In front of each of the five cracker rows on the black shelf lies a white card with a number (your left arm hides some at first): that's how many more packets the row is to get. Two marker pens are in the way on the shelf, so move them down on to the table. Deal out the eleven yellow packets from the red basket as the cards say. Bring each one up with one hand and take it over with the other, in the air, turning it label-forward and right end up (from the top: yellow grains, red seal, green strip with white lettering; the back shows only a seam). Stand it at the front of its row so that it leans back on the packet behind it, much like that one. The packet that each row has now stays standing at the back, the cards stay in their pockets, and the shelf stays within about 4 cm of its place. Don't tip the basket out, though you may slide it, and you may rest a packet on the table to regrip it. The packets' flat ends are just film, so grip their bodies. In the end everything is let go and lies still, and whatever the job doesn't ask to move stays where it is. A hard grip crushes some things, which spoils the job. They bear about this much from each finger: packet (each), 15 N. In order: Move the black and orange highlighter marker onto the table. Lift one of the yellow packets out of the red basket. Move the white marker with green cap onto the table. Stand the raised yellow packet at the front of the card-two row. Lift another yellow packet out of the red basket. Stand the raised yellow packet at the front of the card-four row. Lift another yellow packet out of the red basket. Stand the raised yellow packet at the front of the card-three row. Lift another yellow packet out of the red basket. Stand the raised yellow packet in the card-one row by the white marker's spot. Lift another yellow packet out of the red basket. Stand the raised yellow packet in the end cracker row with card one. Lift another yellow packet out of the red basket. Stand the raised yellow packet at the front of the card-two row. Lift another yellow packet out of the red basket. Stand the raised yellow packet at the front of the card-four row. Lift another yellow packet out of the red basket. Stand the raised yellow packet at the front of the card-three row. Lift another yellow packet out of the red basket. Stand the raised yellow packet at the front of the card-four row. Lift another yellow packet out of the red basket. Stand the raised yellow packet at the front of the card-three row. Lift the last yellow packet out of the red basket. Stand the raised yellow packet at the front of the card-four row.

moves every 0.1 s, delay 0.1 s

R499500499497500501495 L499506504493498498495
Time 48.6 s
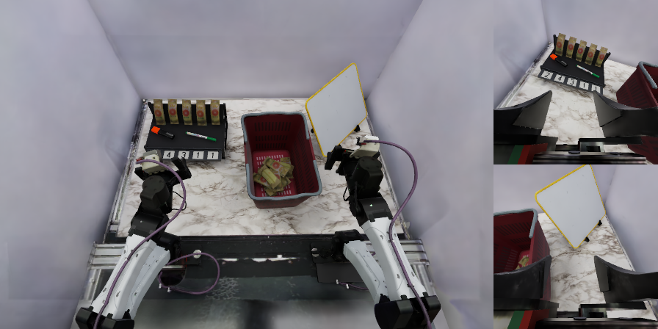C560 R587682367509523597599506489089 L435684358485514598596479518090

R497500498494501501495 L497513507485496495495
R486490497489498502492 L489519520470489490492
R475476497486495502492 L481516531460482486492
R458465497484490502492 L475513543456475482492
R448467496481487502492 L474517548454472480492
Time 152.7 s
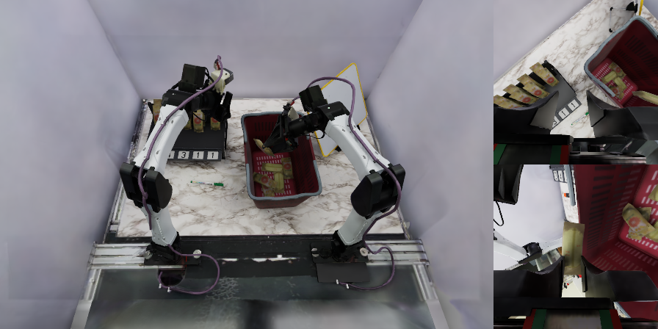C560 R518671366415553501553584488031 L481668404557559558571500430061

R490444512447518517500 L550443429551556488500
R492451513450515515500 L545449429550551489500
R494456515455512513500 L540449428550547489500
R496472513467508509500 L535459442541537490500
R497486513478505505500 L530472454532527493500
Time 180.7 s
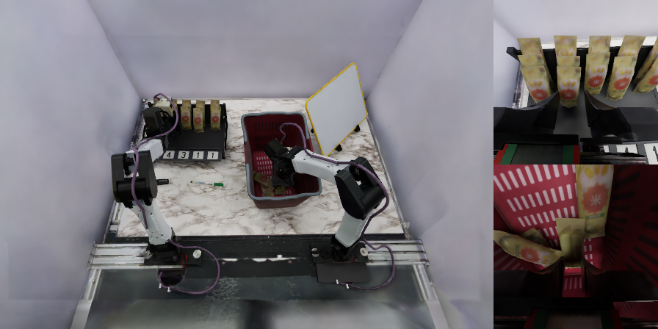C560 R537732360499596527600502494031 L422709423506543590600500494052

R459414487503478540500 L491460467506498499500
R451406484506471550500 L490474478504497499500
R457409485508470549500 L492491489502498498500
R463412490511473547500 L494503492499498498500
R476439496509482531500 L494504492
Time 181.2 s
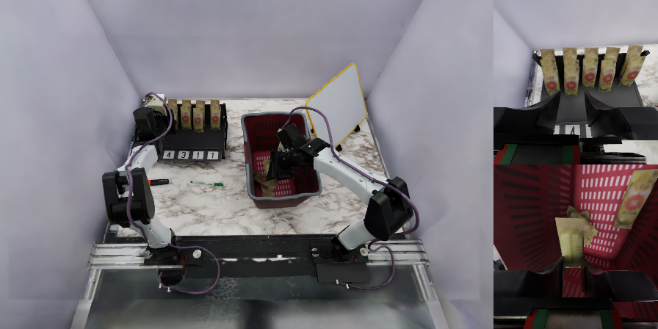C560 R524702356449582526586547519031 L421696415504536593600501495052

R486462501507490519500 L494504492
R492478503505494510500 L494504492
R495483505505496508500 L494504493
R495483506505497507500 L495501494
R495483506505498507500 L498496496
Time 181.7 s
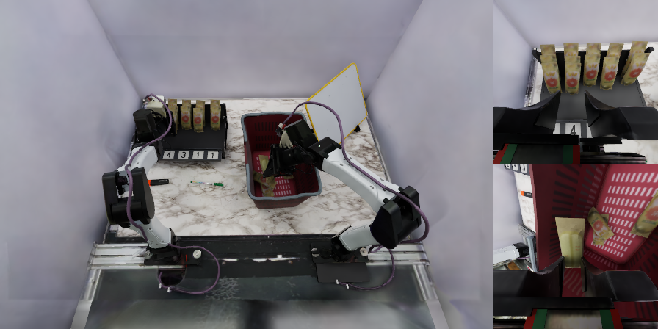C560 R521697355439576524579555526031 L420699414504538592600500496052

R496483506504498507500 L500493498
R496483506504498507500 L501493499
R496484506504498506500 L501495500
R496486504504498505500
R496488502504499504500
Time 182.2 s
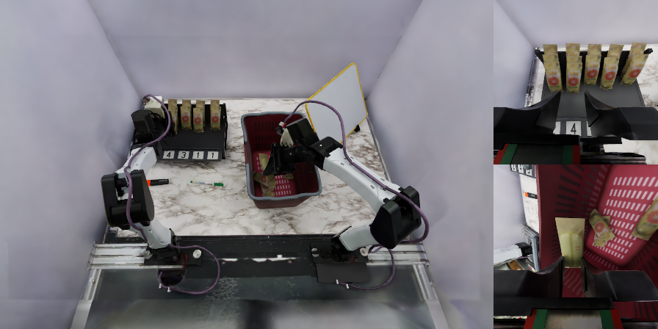C560 R521695356436573524577558527031 L419697413503537593600499497052

R498493501502499502500
R500497500
hold
R501504500
R501505500
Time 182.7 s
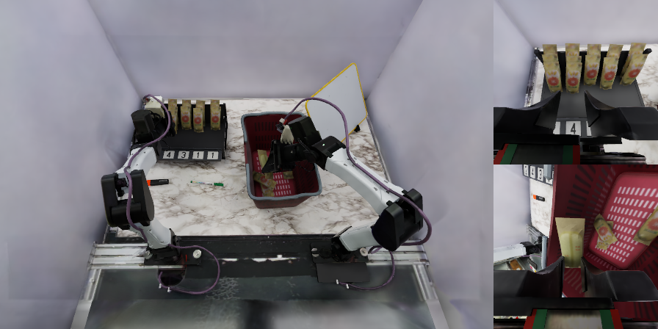C560 R520692356433570526574560531031 L419697413503537593600499497052

R501505500
R501505500
R501505500
R501505499
R501504499
R501503499
R501502500
R501502500
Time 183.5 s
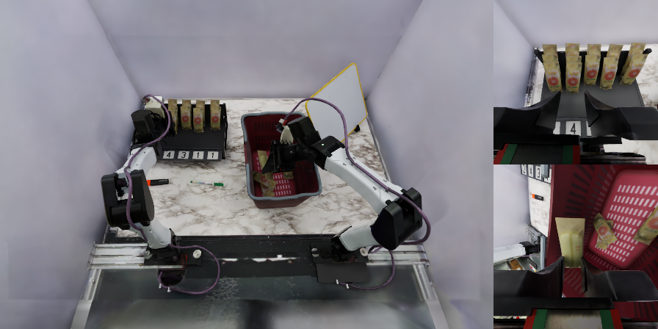C560 R520692356434571525575559530031 L419697413504537593600499497052

hold
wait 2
R497494500503497503500 L512494497501505495509
R493488500505494506500 L524488492503511490509
R484470499513485513500 L547470478506521484507
R475452499520477520500 L565452464509530479500
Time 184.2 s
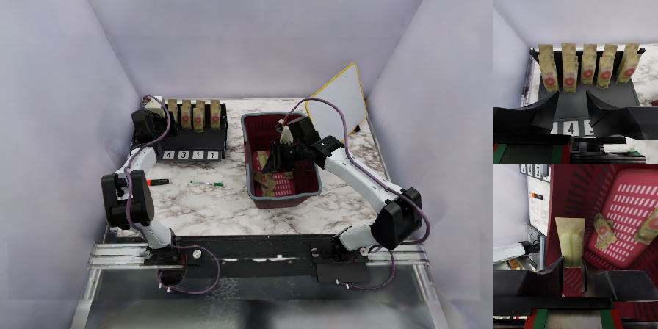C560 R520692356433570524574560532031 L422697412510537593600495492060

R468435499528470526500 L574434453513535478500
R465425500533466530500 L578426447515538478500
R466420497536464531500 L577433443512539480500
R469419494538464531500 L574441441509540481500
R471421491539464530500 L572442439507541484500
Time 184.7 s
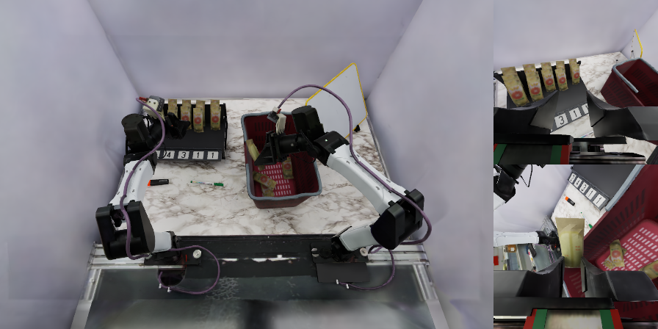C560 R510674357412544515542561567031 L444673397549513586586477455060

R473426490539464529500 L571441437507541487500
R476435489536467526500 L567441433507541489500
R479441488534469524500 L564440431507541491500
R485454489527477518500 L559442432506540494500
R490464491521483514500 L555443432505538496500
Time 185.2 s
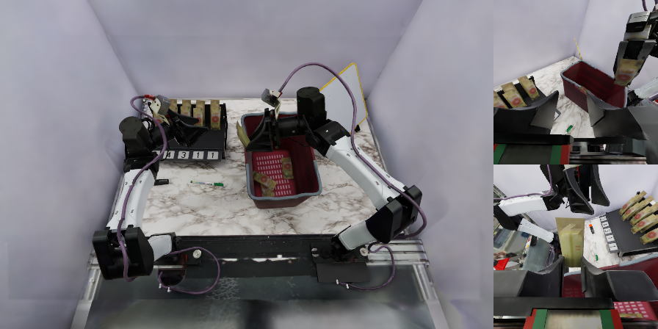C560 R501650357401513493498535594031 L467653376583495555552473419060

R496478492513490508500 L550451439504533498500
R499487494508495505500 L546458447502528498500
R499494495504497503500 L537471465500519499500
R499496496503498502500 L530481480499511499500
R499496495503498502500 L519490493498505499500
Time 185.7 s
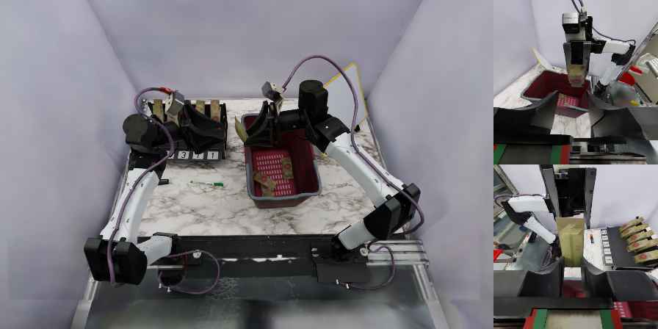C560 R499643356401507486488522597031 L486635356598489517515481403060

R499497495502498502500 L512497500496502499500
R499497495502498502500 L506499505496499500500
R499497495502498502500 L505499506496498500500
R499498495 L505499507496498500500
R500500495 L505499506496498499500
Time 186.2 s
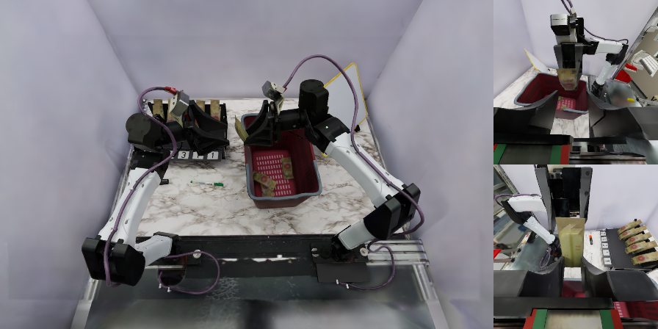C560 R499642356401506486488520597031 L488635354598489515512481403060

R501501496 L504499506496498499500
R501502497 L502501506497498499500
R501500497 L501501504
R501498498
R501498498
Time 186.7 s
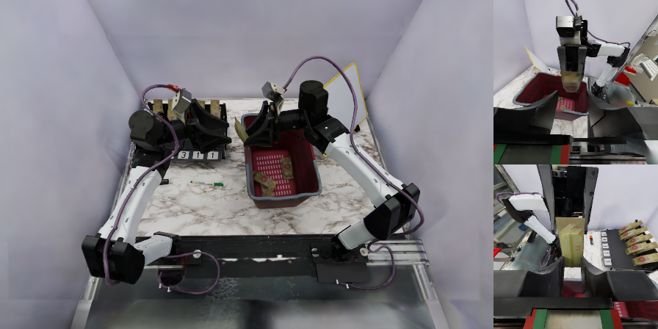C560 R499643356401505485486519597031 L489635356598489517514478404060

hold
hold
hold
hold
hold
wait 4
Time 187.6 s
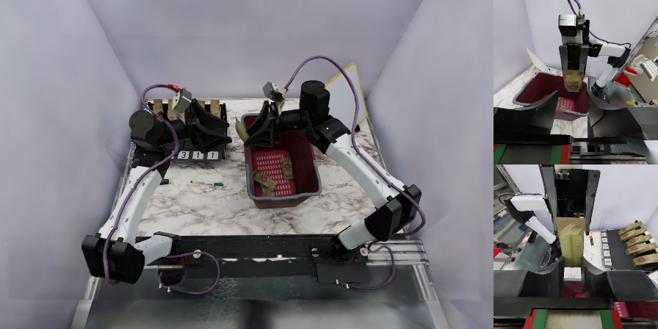C560 R500642355401505485486519597031 L489635356598489517515477404060

L504497501502500499500
L509495504504499498500
L519496506504500497500
L526497510503499496500
L525500511502499496500
L521501511501499497500
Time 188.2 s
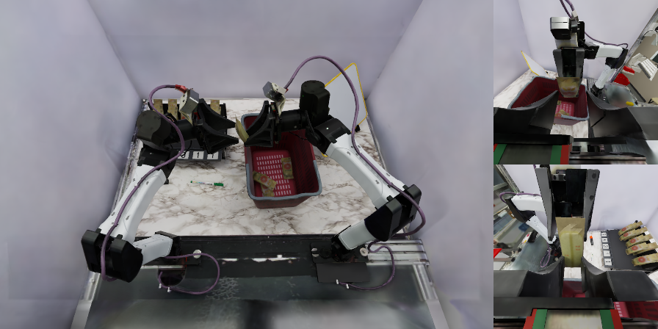C560 R500642355401505485486519597031 L495634355598487513510479403060

L510500509502498498495
L504499507502498499495
L501499505502498499492
L500498504502498499492
L500499505502498499492
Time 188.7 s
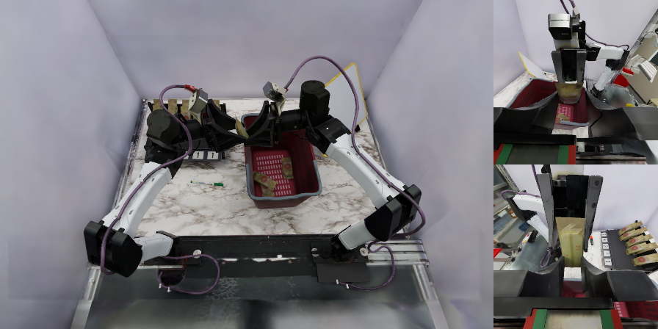C560 R500642355401505485486519597031 L499635356598485512509479403053

L500499504501498500492
L500500504501498500492
L500500504501499500492
L500501503500499500492
L500501502500500500492
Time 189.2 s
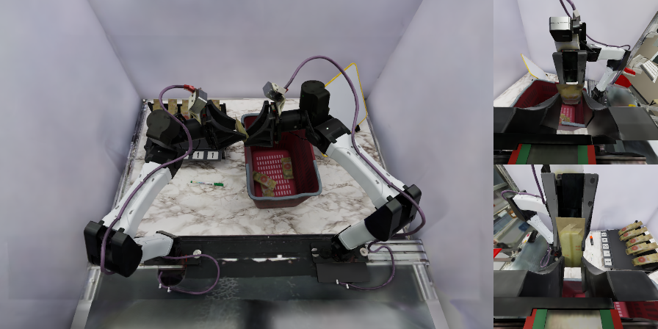C560 R500642355401505485486519597031 L499635357598485514510480403040

L500500501500500500492
L500500500500500500492
L500500499500501500492
L500500499500501500492
L500500499500501500492
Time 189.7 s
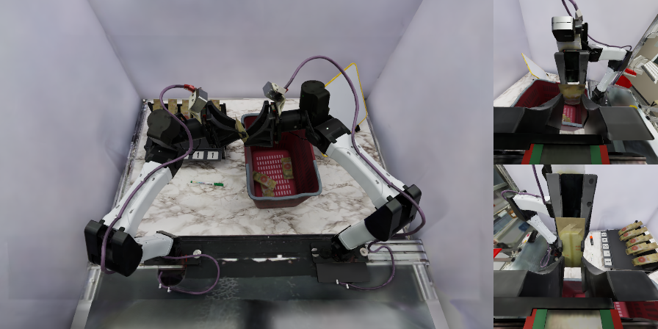C560 R500642355401505485486519597031 L499635358598485514511480403031

L500500499500501500495
R503499499500500499522 L499502497499502501495
R506498498499500499522 L498504495498503501506
R513497497499499499518 L495503492498503501500
R519495497499498499500 L493503491499503501500
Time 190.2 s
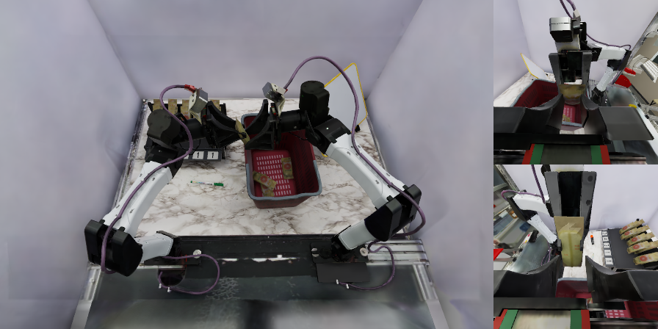C560 R500643355401506485487521597051 L500635357598485513510480402031

R530497503498502498500 L487508496497500501500
R539498510498506497500 L479513502496496501500
R536510515493517491500 L471530524489485504500
R530522516488526486500 L467545543483476506500
R528545516483536478495 L459557559479467509500
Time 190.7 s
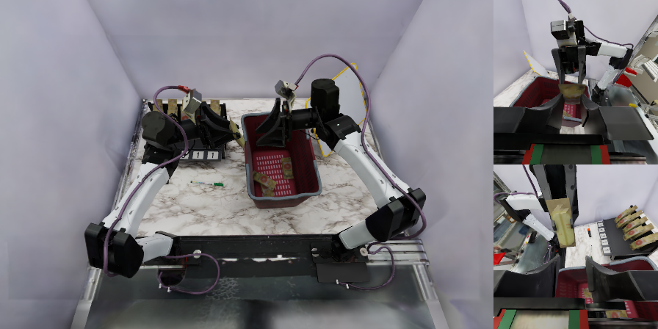C560 R510646360401511495499530595052 L494637359598487518515478403031

R532566521479545471495 L452568570476460512500
R539577521477550467492 L444576572474457516500
R542579520477551465492 L440582571474457519500
R546579518479551463492 L435583566474458522500
R549578517482551462492 L431576560476460525500
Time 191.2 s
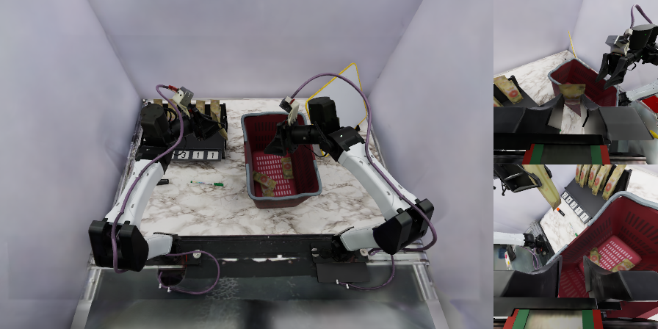C560 R521671366419549534555542572042 L478657382581509559557462427031

R552575516485551462492 L428570554478462528500
R553576515487551462492 L426567549478464529500
R553575515491550461492 L424566545478465531500
R553572513495550461492 L422566541478467532500
R546567512500544464492 L426561540480470531500
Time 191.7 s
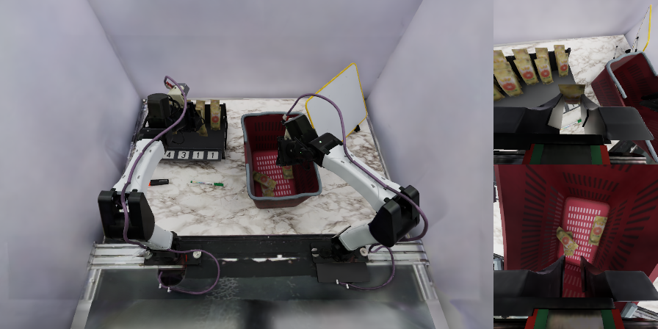C560 R536700369475583550596515523028 L455681404541546579591472469031

R540562512504539467492 L430555539482473530500
R528550510504527476492 L447544534487480523500
R518540508504518484492 L461533530491486517500
R510522506504509492492 L476520518495492510500
R504510505504504497493 L486508511498496505500
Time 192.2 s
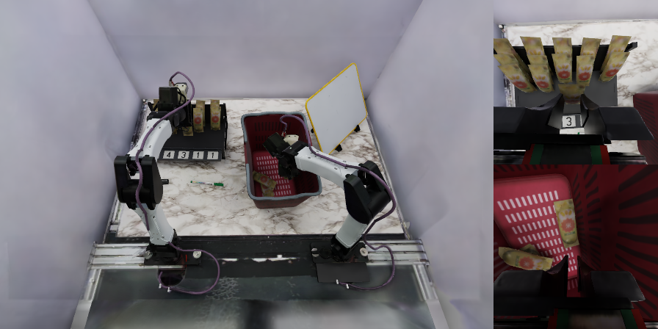C560 R547724369521587545598481490015 L438700419506567574600496495031

R501502505504502499494 L491500503
R501500504503502498500 L493497499
R502499504503502498500 L494498498
R502499504503501498500 L493499498
R502499503503501498500 L494499498
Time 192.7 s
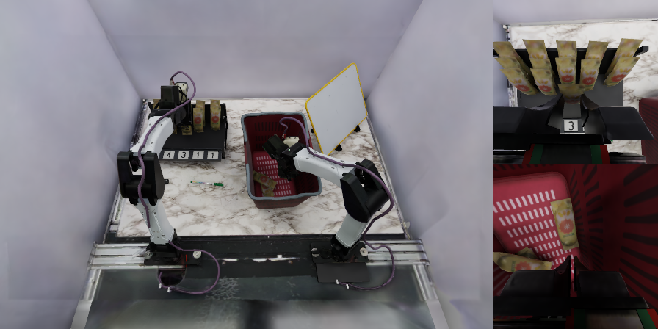C560 R547725369522586546597481488005 L437701421503567574600499497031

R502499503503501498500 L494499498
R502499503502501498500 L494499498
R502499502 L494499498
R501500502 L495499498
L496499498
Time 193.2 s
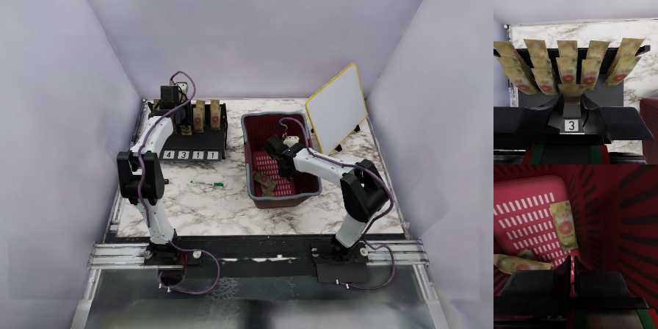C560 R547725370524585547597480487005 L437701421502568574600499497031

L498498499
L500498499
L500498500
L500497500
L500498500
L500497500
L500498500
L500497500
L500498500
L501497500
R498503502500499501500 L501499505502501500500
R496507504500498503500 L501500509
R498517505500497503500 L501505517503500500500
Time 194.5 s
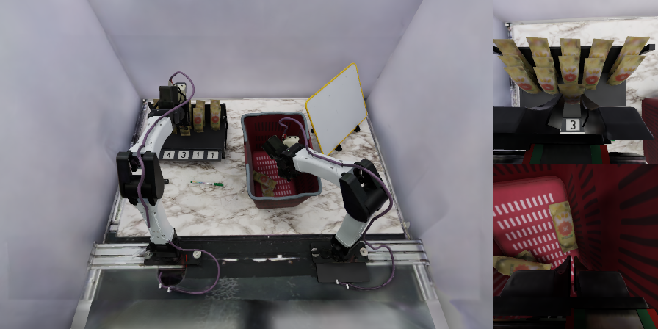C560 R547726370524584548597480486005 L436701421501568573600500498031

R501526504500497503500 L501511524503500500500
R505531498498496501500 L501522522500500500500
R507530495496497500500 L501532516495500500500
R505518500497497501500 L501531510492500500500
R502507504498498502500 L501524507491500500500
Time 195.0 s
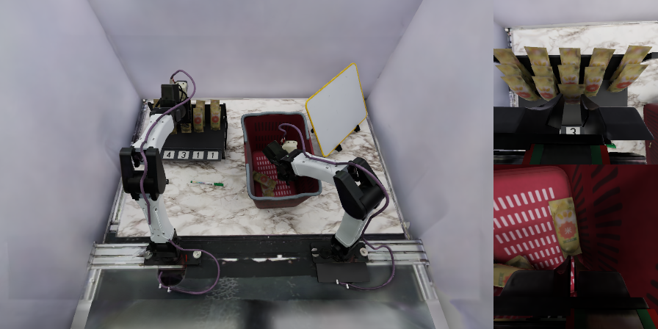C560 R547733370523584549597480488005 L436704426501568574600500498031

R502503506498498501500 L501517505492500500500
R502503505496498500500 L501517503493500500500
R496502509497499500500 L501518501494500500500
R488500513 L501519500495500500500
R483497517 L501518500495500500500
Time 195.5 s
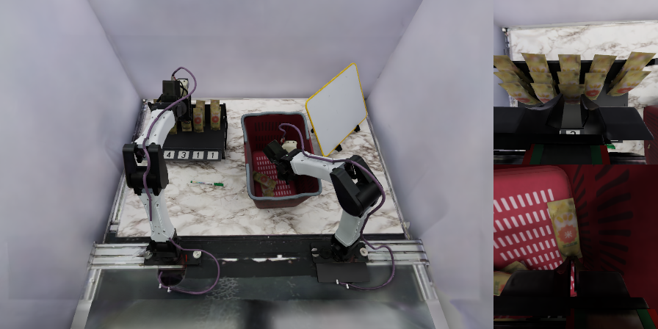C560 R547735373523585548597480488005 L436704429501570572600500498031

R482498518498500500500 L501517500496500500500
R485498516 L501516500496500500522
R487498514498501500500 L501516500497500500522
R493496507 L501515497496500500517
R497494501 L501513494496500500500
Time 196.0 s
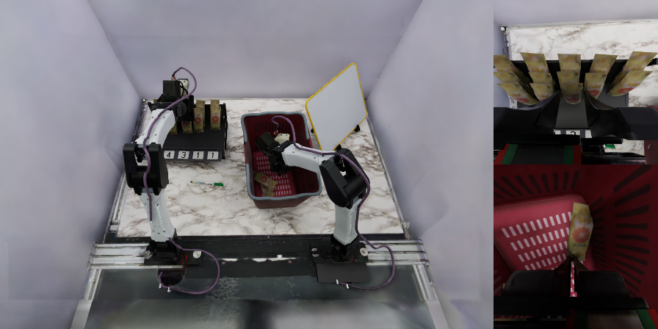C560 R540735381523584549597481487005 L436705429501571571600500498052

R501489498499501500500 L501504488496500500500
R502484498499502500500 L500496482496500500500
R500479504504507504500 L500482474496500500500
R498473511509512509500 L500465467
R502471517514517514540 L500454468
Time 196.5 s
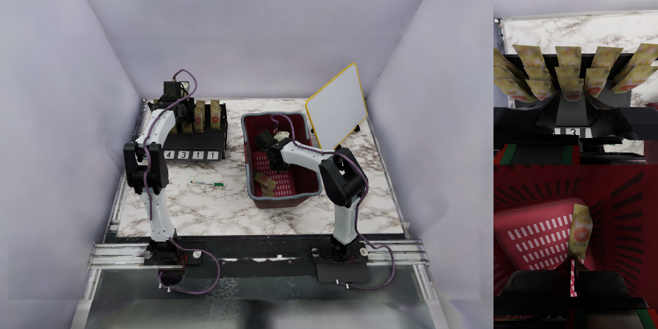C560 R540733382523585548597482485005 L436706426501574567600500498052

R506468521518522518540 L500449471503500500500
R507470517516517515535 L500461482504500500500
R511478511511513509508 L500475490504500500500
R511487505506507504505 L500487495
R508492502503504502500 L500491496
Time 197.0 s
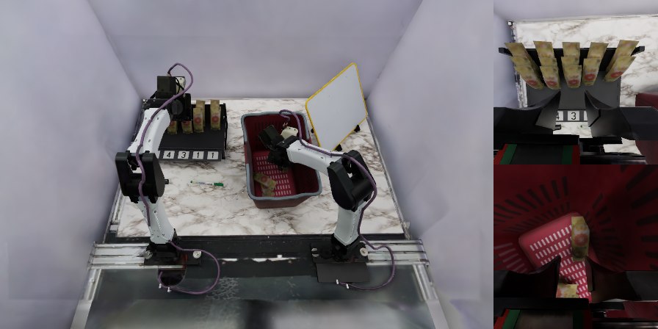C560 R539727386521581555594498467049 L435694420501573569600500498052

R508493501503503501500 L500491496
R508492501503502501500 L500491496
R508492501503502501500 L500491496
R508492501502502501500 L500491496
R506491502502502501500 L500492496
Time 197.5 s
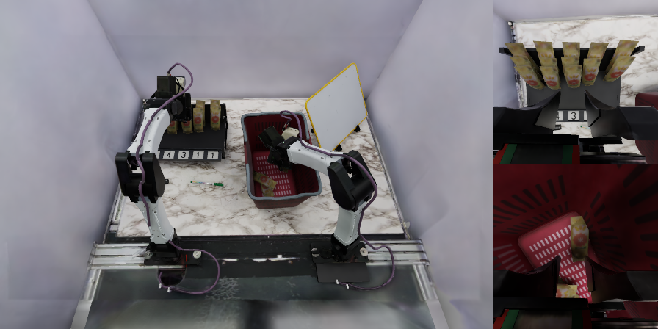C560 R540727385521581555594499466050 L435694420501572569600500498052

R504492503 L501495497
R502496501 L500500498
L501505499
L501508499
L500508499
